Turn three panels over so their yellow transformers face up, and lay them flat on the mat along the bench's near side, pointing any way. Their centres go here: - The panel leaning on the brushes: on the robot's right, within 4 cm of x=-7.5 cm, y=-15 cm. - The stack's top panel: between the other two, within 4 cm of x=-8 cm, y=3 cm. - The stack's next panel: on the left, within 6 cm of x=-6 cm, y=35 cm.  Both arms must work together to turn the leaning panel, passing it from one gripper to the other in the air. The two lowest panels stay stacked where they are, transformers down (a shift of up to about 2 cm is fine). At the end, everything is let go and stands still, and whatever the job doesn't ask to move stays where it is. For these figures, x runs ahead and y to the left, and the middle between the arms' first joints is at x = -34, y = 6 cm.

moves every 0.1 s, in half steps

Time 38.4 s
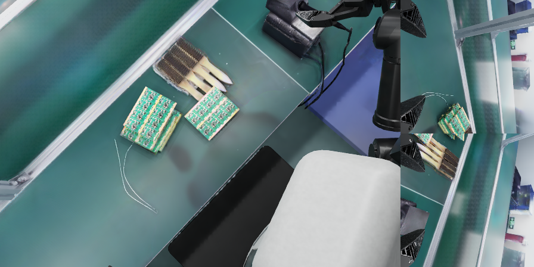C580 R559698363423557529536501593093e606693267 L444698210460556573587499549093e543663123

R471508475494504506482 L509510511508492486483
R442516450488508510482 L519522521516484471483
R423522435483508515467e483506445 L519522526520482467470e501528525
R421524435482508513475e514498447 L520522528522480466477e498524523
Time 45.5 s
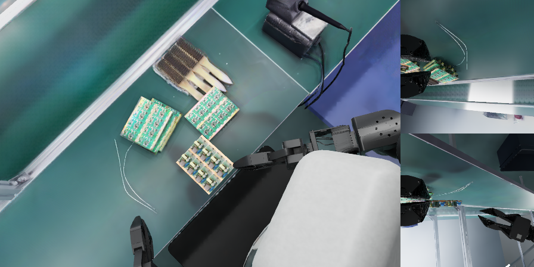C580 R524727265404524485475404508002e649667247 L467724234480550584475414545015e543673134

R504554493558486509499
R497556494543488507499
R496556493530490506499
R496532496516494504499
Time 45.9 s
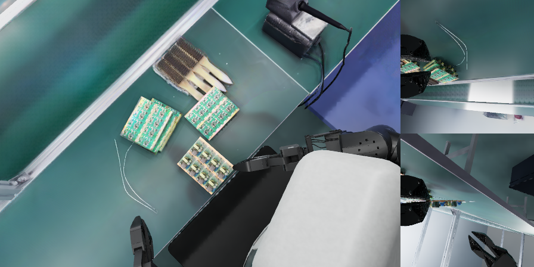C580 R524739265404524485480405477002e646670247 L467724234480550584475414545015e543673134

R497510494
R497496497
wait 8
R503514497
R506530494
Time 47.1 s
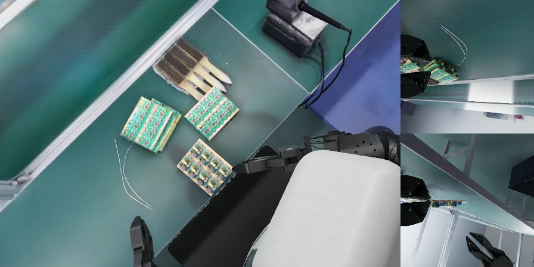C580 R524741264404523484481405476002e646671247 L467724234480550584475414545015e542673133

R506538494 Le482484469
R503532494 Le475478460
R503528497 L507502501
R503526497
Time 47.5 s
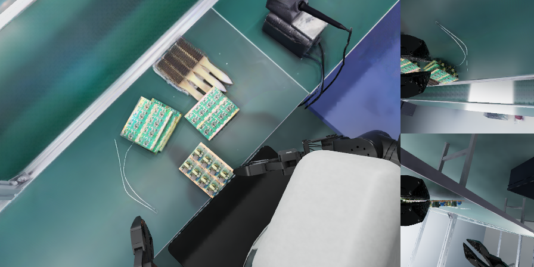C580 R525747263404523484481405476002e644673247 L467724234481550584475415545015e540671129

R501520501494504486514 Le472478462
R502514504489506473506 Le462470450
R503508506488506472505 L508502500
R502510507488506472500
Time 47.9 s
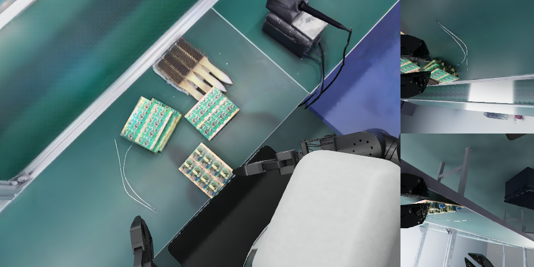C580 R525750263409539485463408484007e644672246 L467724235481550584475414545015e536669125

R500512506488506472500 Le469476465
R499514504488504472500e496506507 Le462472461
R503506506494502486506e503500511 L503504520500496497500
R507496504500500497506 L500504541501486493500
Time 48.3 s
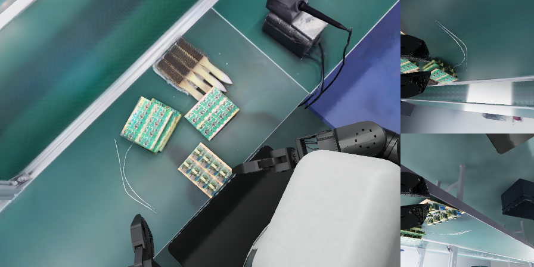C580 R526752264415551484450414491010e644672246 L467725237479551583472415545015e534668123

R520498502500500500507 L500500552504484490500
R526498505 L501500554504484490500e483516509
R533494509 L498504551503484491500e473514502
R533484509 L510506554501488490500
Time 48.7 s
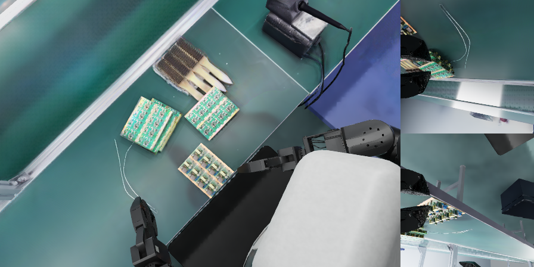C580 R530750265415550484450414491016e647669247 L467726247473552581461417540015e534673128

R530476523501504496505 L508508552501488490500
R529472536500508494505 L505508552503486491500e485524522
R528472552500510494506 L507516548501486493500e475522515
R530474559501512496500 L515520548501490493500
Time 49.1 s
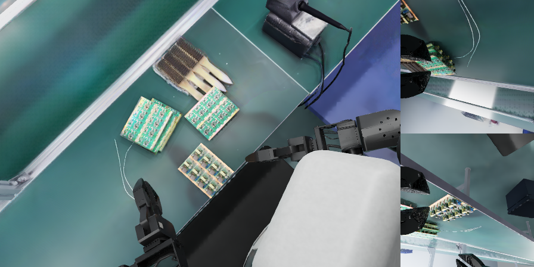C580 R535744273416552489448415494021e651665247 L468728258469552580453419535015e534679135

R529478571501514496500 L515522548501492496500
R529484580500518494500 L514524546500492497500e476522522
R520496589501518496500 L518526542500494497500e464520512
R515506589501518499500e498506523 L522528540
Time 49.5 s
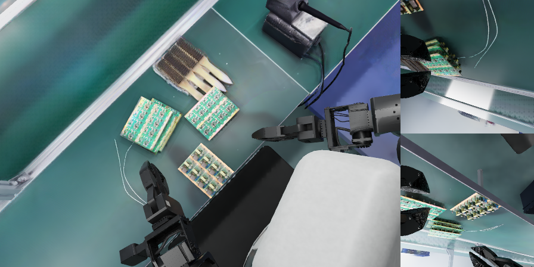C580 R539741288416554499446416501023e652664248 L471731269468552579450420532015e532684142

R508518585501518499495 L521532531
R502522574501514499495 L515532522e466512506
R496524562500512500492 L513532515e456510500
R496526557500512500494 L516532512
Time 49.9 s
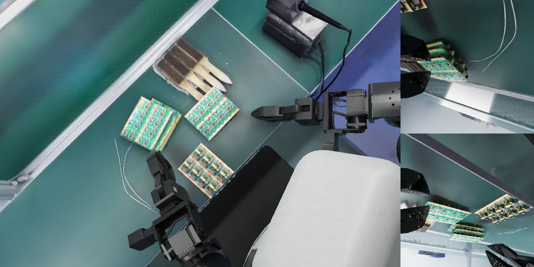C580 R539745303416554508446416505016e650667252 L475736277468552579449420532015e528687146

R498516531499506499500 L508524500
R499506510 L498516487e483500489
L493510485e483498486
R503504500 L495510485
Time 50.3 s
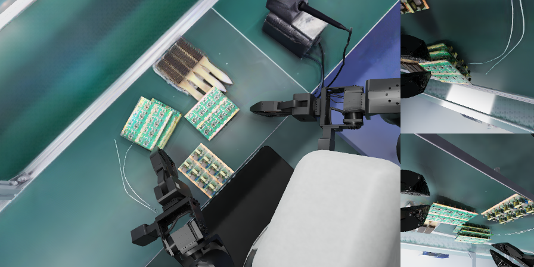C580 R538746305416554509447416506014e648669254 L476737278468552579449420532015e526688147

R503504500 L497512483
R503504500 L495512482
R503504500 L498508487
L498504493
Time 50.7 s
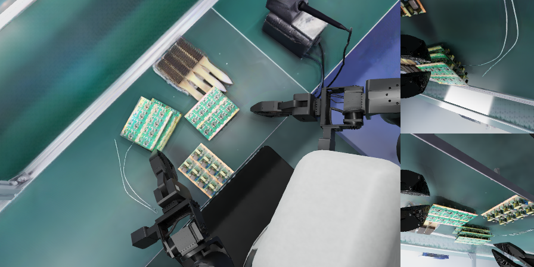C580 R539746305417554509446416507014e648669254 L475738276467553579450420533015e526687146

hold
hold
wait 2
L496508510
L492516520
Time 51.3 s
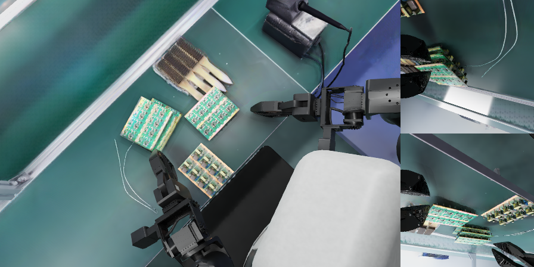C580 R539746305417554509446416507014e648669254 L475739277467553578450420533015e524688147

L488518524e464514518
L489516526e455514515
L492514523
L495514523
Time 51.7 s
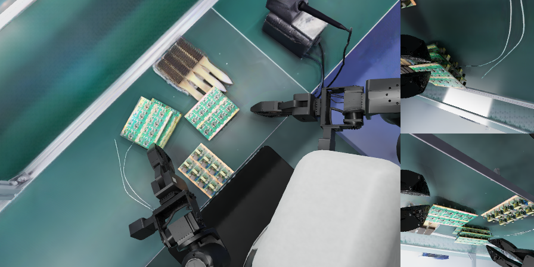C580 R539746305417554509446416507014e648669254 L473743281467553578450420533015e519690150

L492514517
L492510517e469506512
L492506514e462506508
L489504512
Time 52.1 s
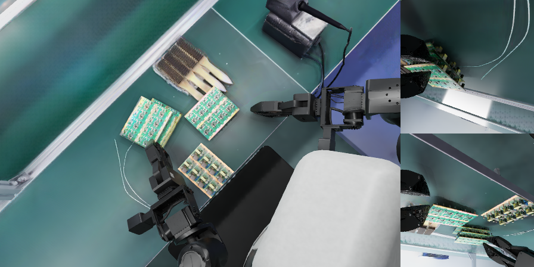C580 R539746305417554509446416507014e648669254 L471744284467553578449420532015e514691152

L494504506500502500486
L499504501500500500486
L497502500499500501491
L497502500499500501493e487500499
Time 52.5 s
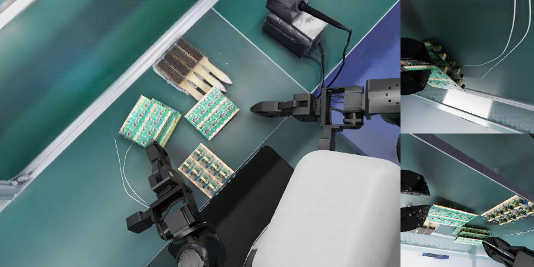C580 R539746305417554509446416507014e648669254 L471745285467553579449420533008e513691152

L499500501513498510493e494498492
L499496501526496519493
L506504494525496523495
L507500493522496526500
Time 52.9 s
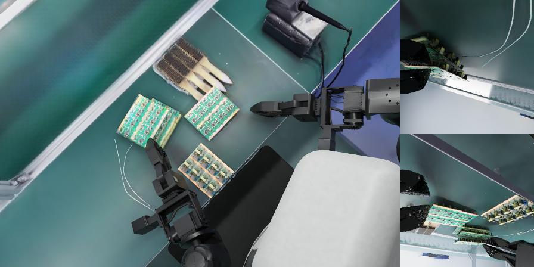C580 R539746305417554509446416507014e648669254 L470742285458532585462409516004e514691151

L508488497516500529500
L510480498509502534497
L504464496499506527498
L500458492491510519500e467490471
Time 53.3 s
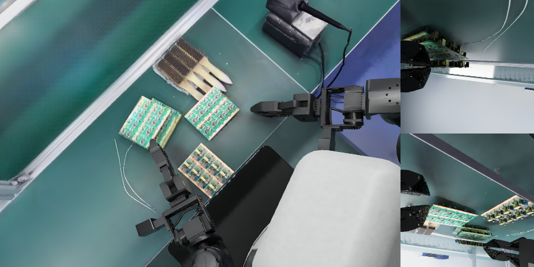C580 R539746305417554509446416507014e648669254 L471738284456521587481403514002e514690149

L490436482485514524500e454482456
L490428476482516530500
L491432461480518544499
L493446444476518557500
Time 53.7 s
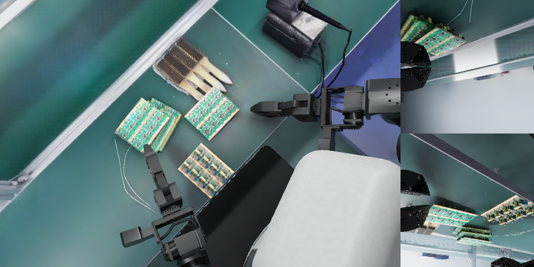C580 R539746305417554509446416507014e648669254 L469725277460522589511405529000e504685139

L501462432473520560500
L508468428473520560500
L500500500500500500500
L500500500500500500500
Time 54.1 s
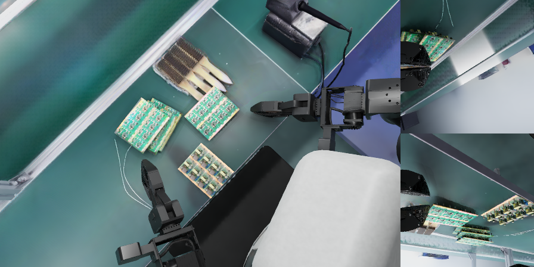C580 R539746305417554509446416507014e648669254 L469721269461523589535414537000e498678131

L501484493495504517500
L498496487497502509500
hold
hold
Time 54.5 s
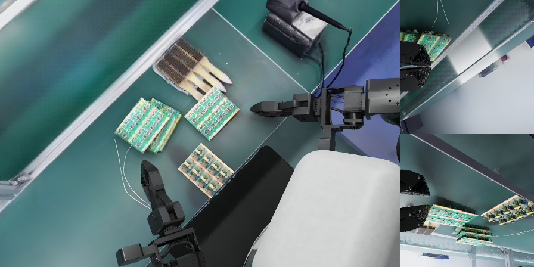C580 R539746305417554509446416507014e648669254 L469720268461522590540417538000e496677130

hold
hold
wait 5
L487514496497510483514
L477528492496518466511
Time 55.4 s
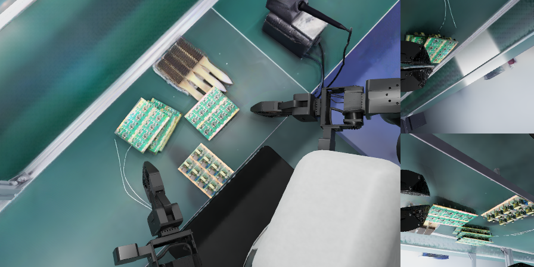C580 R539746305417554509446416507014e648669254 L469723267468527591533413537005e492675130

L462524494495522465518
L463528498492524465512
L462536508492526470512
L464544515492528470507
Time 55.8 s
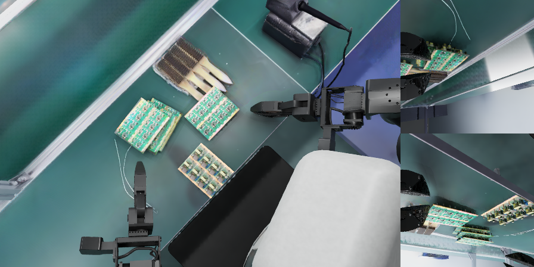C580 R539746305417554509446416507014e648669254 L465731268495537593515408537021e476668131

L468544519492526476506
L467542521494522483500
L478540523494520486500
L482534524495518487500
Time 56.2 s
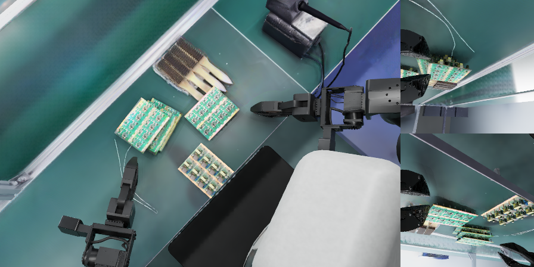C580 R539746305417554509446416507014e648669254 L461740272516541590509409540025e468670141

L489516517498510493500
L490504507
hold
hold
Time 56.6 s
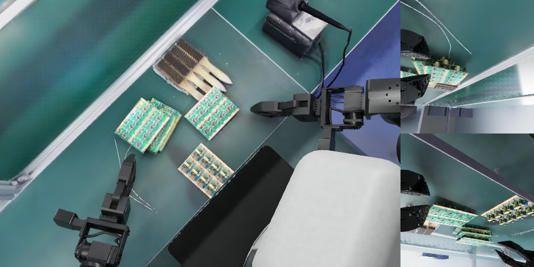C580 R539746305417554509446416507014e648669254 L460742273519541589508409540025e466672146

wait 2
L503506508506500500500
L505514518510500498500
L508520518508500497500
L505516518507498498500
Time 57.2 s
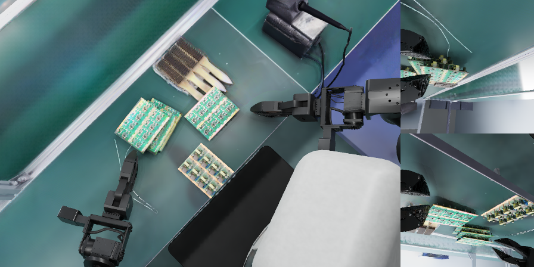C580 R539746305417554509446416507014e648669254 L461744276519535592507406534025e468675149

L502512518507498498500
L503508520507500498500
L502506518
L503504517504500498500
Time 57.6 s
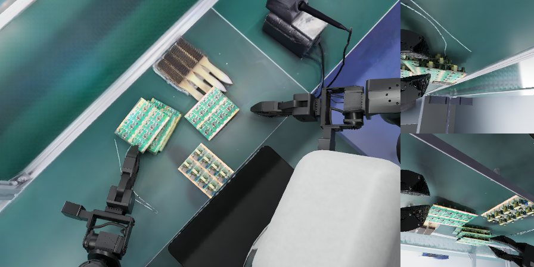C580 R539746305417554509446416507014e648669254 L461745280519531593506405530025e469677153

L502502516
L503504514
L502500507506500500475
L501502501508500500475
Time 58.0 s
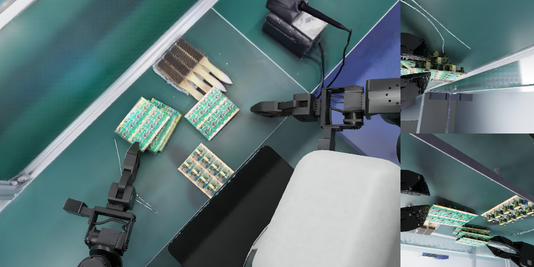C580 R539746305417554509446416507014e648669254 L461745282519527594505404527018e469679156

L500502497513500498482
L500500497517500497484
L499498499514500497484
L499496501510500498484
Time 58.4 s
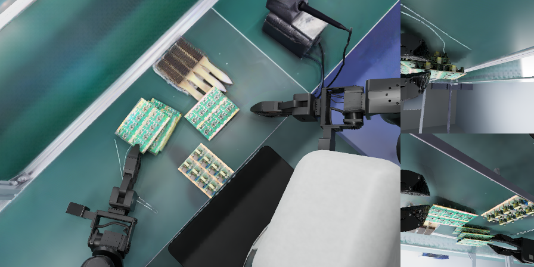C580 R539746305417554509446416507014e648669254 L462746281520518596503402517017e470680158

L499486501506500500490
L499480501
L497474500
L494472500503500500490
